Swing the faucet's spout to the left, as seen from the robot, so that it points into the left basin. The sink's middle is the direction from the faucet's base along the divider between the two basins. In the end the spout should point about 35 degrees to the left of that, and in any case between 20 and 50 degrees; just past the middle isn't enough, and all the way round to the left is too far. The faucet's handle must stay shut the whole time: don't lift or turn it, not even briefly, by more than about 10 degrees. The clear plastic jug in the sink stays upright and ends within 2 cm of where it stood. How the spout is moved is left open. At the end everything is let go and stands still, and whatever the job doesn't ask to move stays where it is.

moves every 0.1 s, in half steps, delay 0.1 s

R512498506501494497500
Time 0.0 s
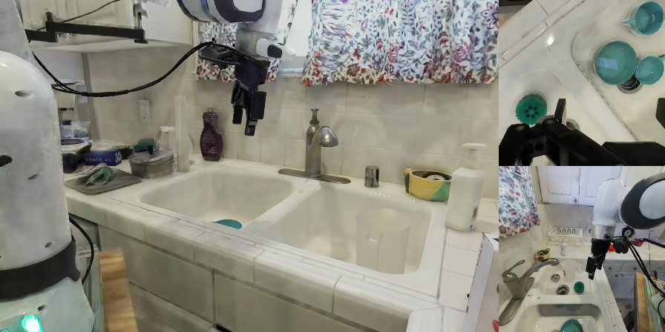C515 R498529439485598512465483592088e429423350

R524494513502490496500
R550488526506478491500
R572482537508468487500
R567486534506470488500
R577486537506468488500
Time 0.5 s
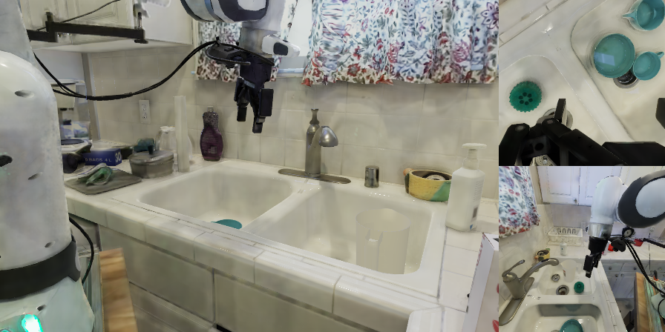C515 R504527443489598514454483587088e432423352

R585486541508464487500
R574488536506470488500
R581488539506466488500
R587486542507464485500
R576488535506468488500
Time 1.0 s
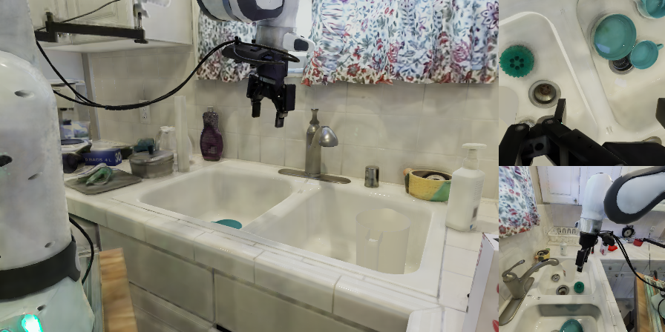C515 R515525449494598517437483576088e439424356

R581488539506466488500
R587488542508464487500
R576490535506470488500
R582490538507466485500
R587492542507462485500
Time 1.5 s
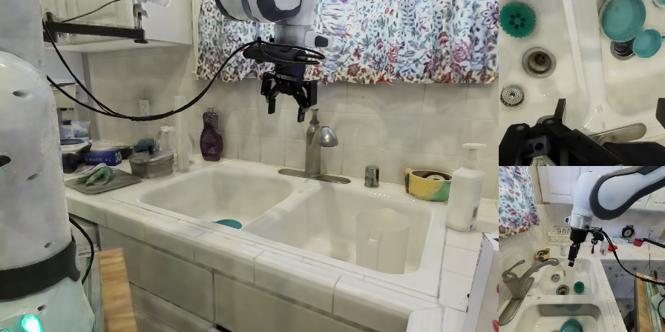C515 R527524455497598521423485562088e447426361

R574492536506468488500
R582492541507468485500
R588492543509464484500
R577492537507470485500
R583494540507466485500
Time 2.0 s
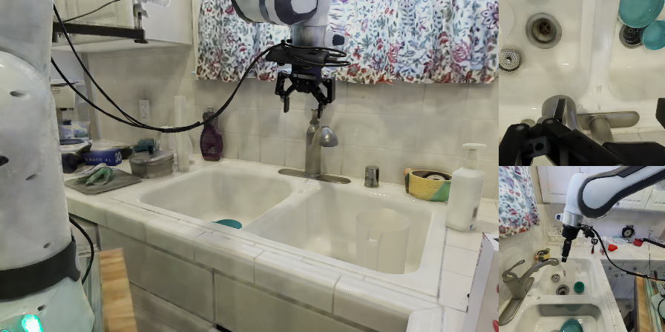C515 R540522462501597526411490544088e455430366

R585494541507466485500
R575494538506468488500
R572496537506472488500
R564496536508474490500
R557494533506476491500
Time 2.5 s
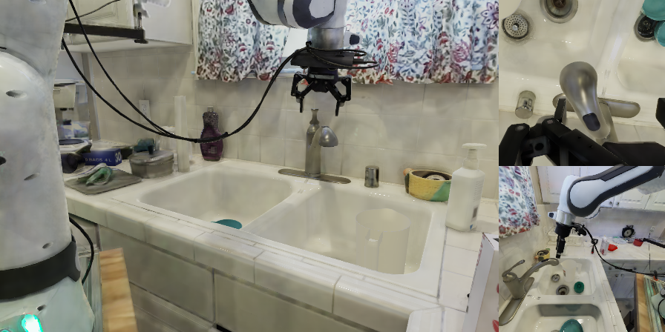C515 R551522467504596529404495528088e462434369

R551494531507478493500
R544494528505482494500
R533494523505484494500
R529494521505486497500
R526494521505488497500
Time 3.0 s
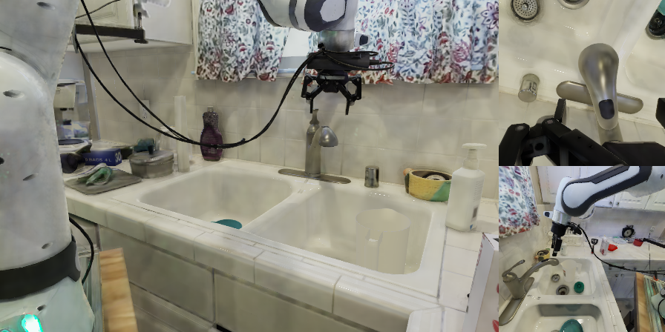C515 R557522470505595531402498520088e466436371

R528494519505488497500
R528494519505488497500
R524494517505488497500
R517494515503492498500
R514494513504494499500
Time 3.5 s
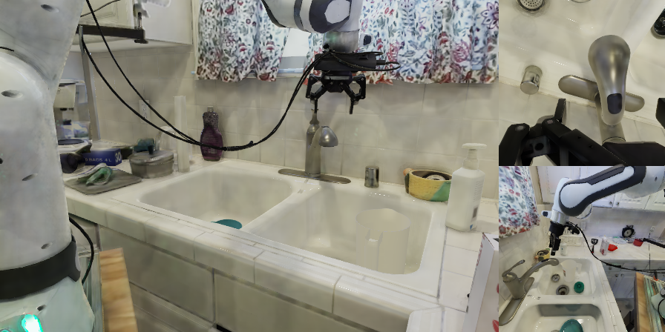C515 R559522471505595532401500516088e468438372

R510494510503494501500
R508494509503494501500
R508494509
R506496505
R503498505
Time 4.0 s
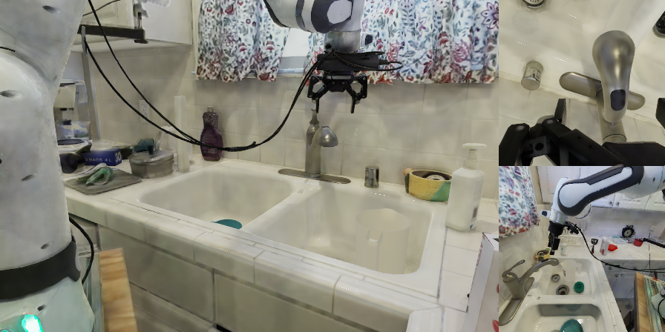C515 R561522472505594533401501514088e469439372

hold
hold
R496498501
R496498498
hold
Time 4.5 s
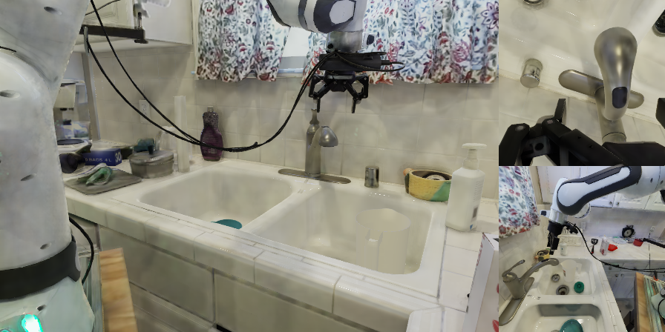C515 R561521473504594534401499513088e469439373

hold
hold
hold
hold
hold
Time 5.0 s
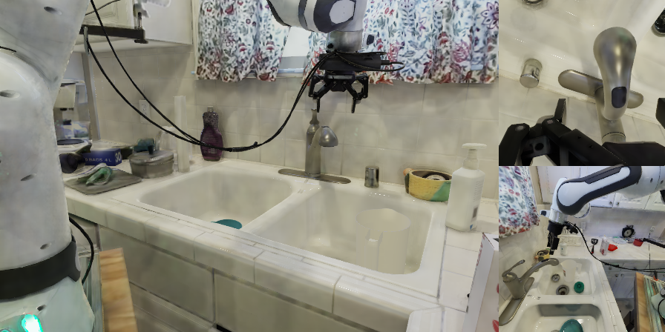C515 R561521473504594534401499513088e469439373

hold
hold
hold
hold
hold
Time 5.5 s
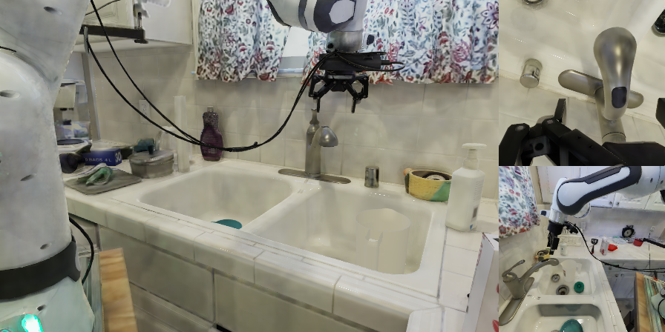C515 R561521473504594534401499513088e469439373

hold
hold
hold
hold
hold
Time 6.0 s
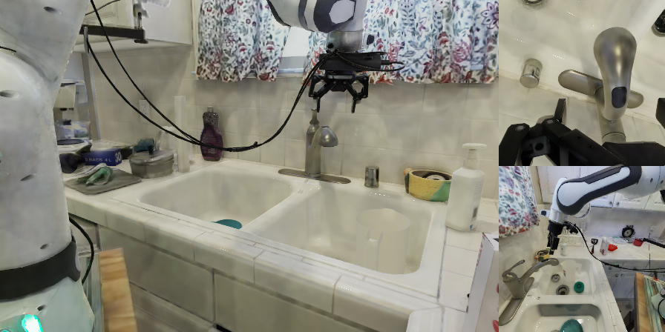C515 R561521473504594534401499513088e469439373

hold
hold
hold
hold
hold
